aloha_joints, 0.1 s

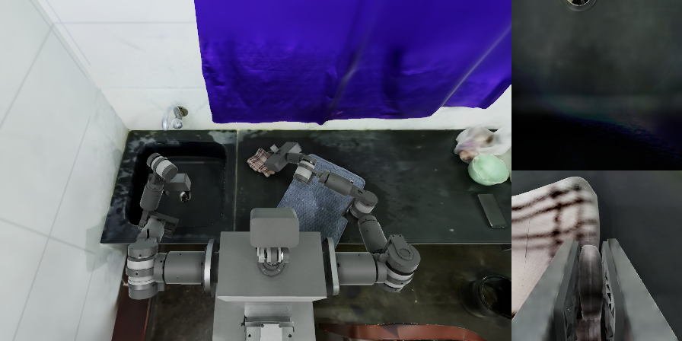R joints 158 -91 16 67 46 -52 -157, 570 -20 32, 50 50 -70, 71 -70 1, 9. L joints -120 -78 111 -115 -33 137 -38, 368 406 16, -2 -3 -100, 0 -100 3, 86. Camera -122 36 1208, 46 1 -89, 0 -100 -1
[-2.098, -1.366, 1.935, -2.008, -0.580, 2.383, -0.662, 1.00, 2.751, -1.590, 0.280, 1.164, 0.808, -0.916, -2.736, 0.10]

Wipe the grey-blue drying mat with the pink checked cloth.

[-2.098, -1.366, 1.935, -2.008, -0.580, 2.383, -0.662, 1.00, 2.751, -1.590, 0.280, 1.164, 0.808, -0.915, -2.736, 0.00]
